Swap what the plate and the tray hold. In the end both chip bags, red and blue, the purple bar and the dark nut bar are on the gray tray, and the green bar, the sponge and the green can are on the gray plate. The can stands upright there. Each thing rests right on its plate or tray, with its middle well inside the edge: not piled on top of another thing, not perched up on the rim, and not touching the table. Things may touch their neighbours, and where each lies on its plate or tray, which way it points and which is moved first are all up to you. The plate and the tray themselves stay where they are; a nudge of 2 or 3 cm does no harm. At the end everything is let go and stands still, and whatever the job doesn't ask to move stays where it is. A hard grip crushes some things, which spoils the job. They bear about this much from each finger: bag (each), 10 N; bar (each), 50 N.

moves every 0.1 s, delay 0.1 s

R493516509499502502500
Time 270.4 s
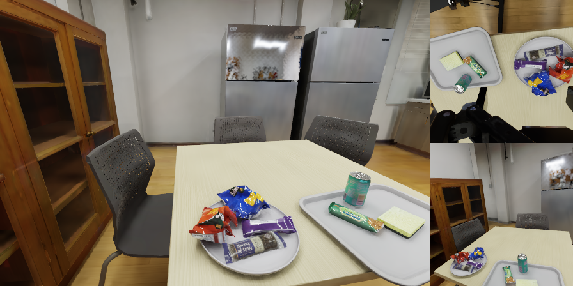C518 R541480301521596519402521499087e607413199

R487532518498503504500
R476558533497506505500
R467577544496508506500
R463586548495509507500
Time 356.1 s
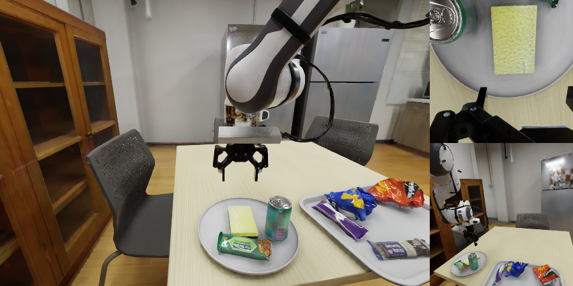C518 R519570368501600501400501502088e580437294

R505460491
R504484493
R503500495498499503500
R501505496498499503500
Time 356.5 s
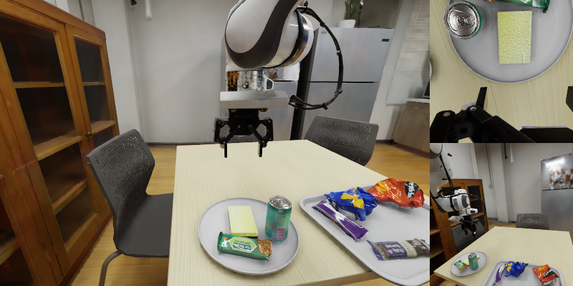C518 R521551367503600501400503502087e584427285

R500504498499499503500
R498502501
R496500503
R495500503
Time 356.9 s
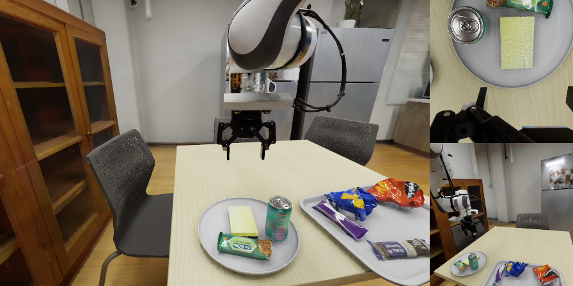C518 R522552366502600499400502501087e584427285

R496500502
R498501501
hold
hold
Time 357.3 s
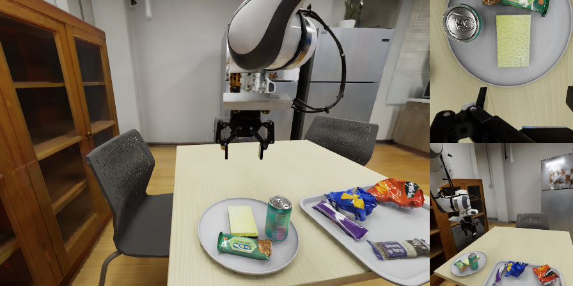C518 R521552366500600500400500500087e584427285

hold
hold
hold
hold
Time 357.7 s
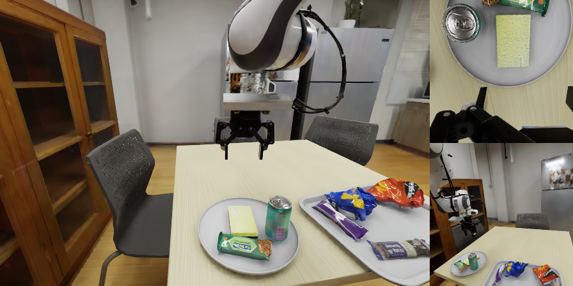C518 R521552366500600500400500500087e584427285

hold
hold
hold
hold
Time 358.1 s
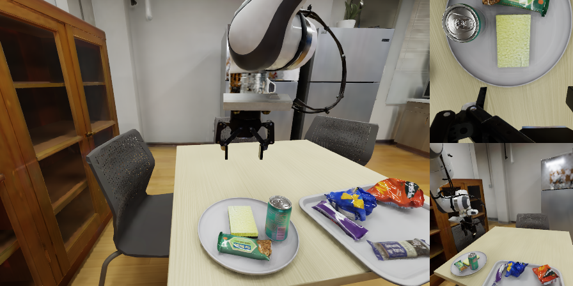C518 R521552366500600500400500500087e584427285

hold
hold
hold
hold
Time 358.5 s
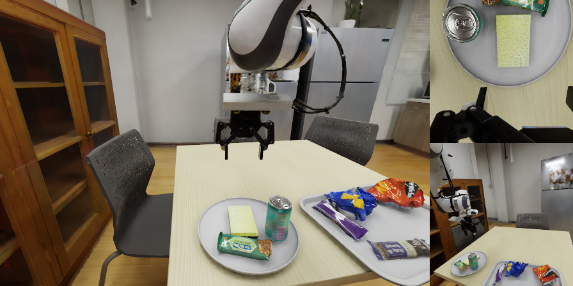C518 R521552366500600500400500500087e584427285

done
